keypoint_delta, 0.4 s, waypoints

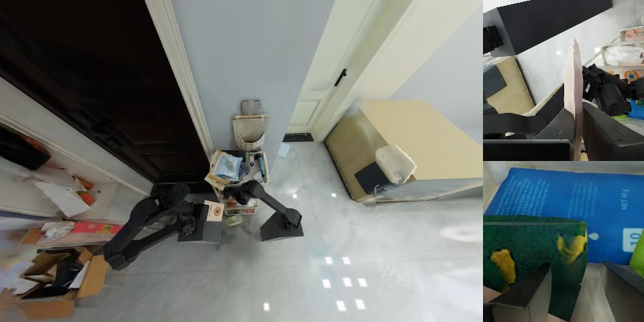R -76 1069 410, -33 65 68, 94 14 32, 32. L -165 641 137, 60 79 10, -79 56 26, 2. Camera 1094, 0 85 53, 100 0 0

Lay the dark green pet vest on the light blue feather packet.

R502502499495501498504502501 L500500500503497499496502501
